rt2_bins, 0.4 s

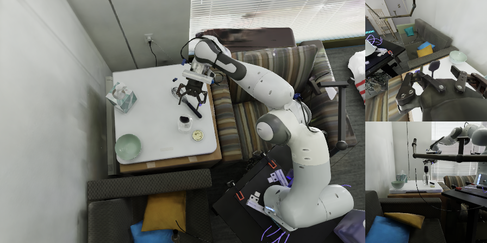R 633 54 271, -43 75 -50, 87 49 -1, 87. Camera 365 315 1299, 22 -18 -96, -65 -76 0

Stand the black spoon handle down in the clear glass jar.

0 128 128 128 128 128 128 0
